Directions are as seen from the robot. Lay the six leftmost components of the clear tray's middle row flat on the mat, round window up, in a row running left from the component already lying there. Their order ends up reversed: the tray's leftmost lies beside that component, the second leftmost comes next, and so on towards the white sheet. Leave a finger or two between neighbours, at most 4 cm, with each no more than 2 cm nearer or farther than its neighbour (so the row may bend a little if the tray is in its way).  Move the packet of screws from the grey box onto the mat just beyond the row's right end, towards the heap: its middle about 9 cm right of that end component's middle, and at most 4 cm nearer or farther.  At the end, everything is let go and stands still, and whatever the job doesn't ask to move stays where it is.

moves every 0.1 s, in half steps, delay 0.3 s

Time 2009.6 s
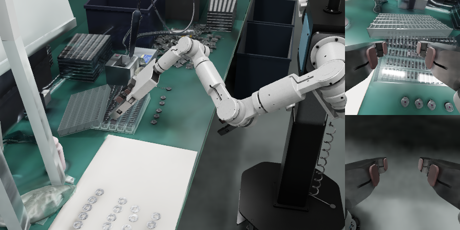C536 R576900771427567515519499598101e710772723 L439775639433574510511497599101e553726565 E500528

hold
hold
hold
hold
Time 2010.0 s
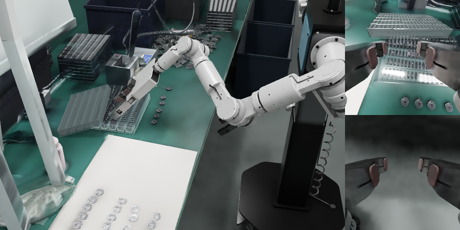C536 R576900771427567515519499598101e710772723 L439775639433574510510497599101e553726565 E500528

L496498501
L494496501
L496496501
L496496501
L496496501
L496498501
hold
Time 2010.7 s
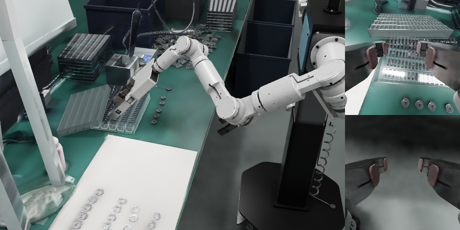C536 R576900771427567515519499598101e710772723 L438775639434574509510497599101e553725565 E500528

hold
hold
hold
L498500502
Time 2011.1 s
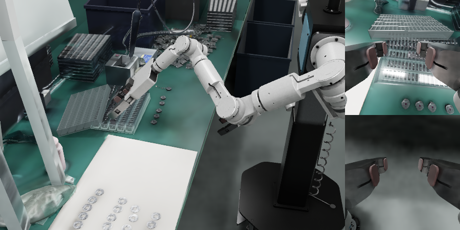C536 R576900771427567515519499598101e710772723 L437774639433574509510497599101e553725566 E500528

hold
L498496500
L498496500
L498496500
L498496500
L500494500501500506500
